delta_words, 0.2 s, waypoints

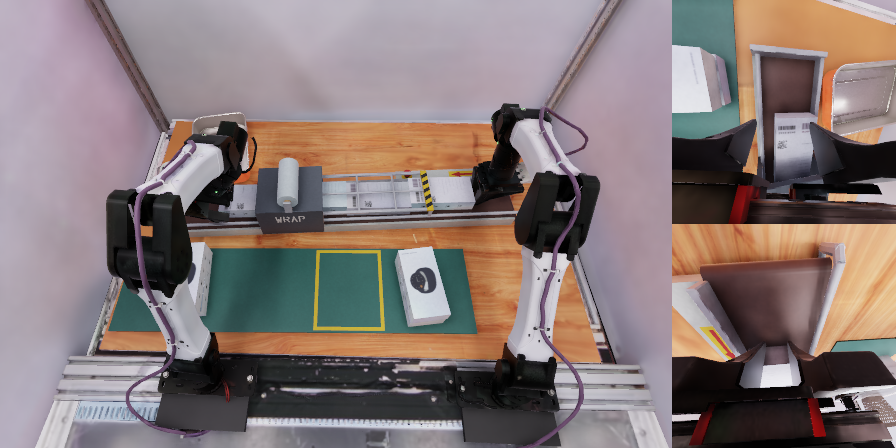R 351 811 556, 9 100 -4, 1 -4 -100, 36. L -306 762 511, -58 80 15, -4 -21 98, 86. Camera 855, -2 86 51, 100 2 0

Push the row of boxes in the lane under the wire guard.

R left 64 up 13 away 2 tipaway 1 tipleft 3 open 1 L right 0 tipaway 0
